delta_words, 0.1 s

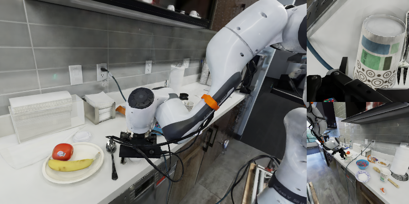R -16 459 551, 0 88 48, -100 2 -4, 88. Camera 535, 5 40 91, 99 -11 0

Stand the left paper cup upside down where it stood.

R left 4 down 25 away 5 tipaway 1 tipleft 1 close 1
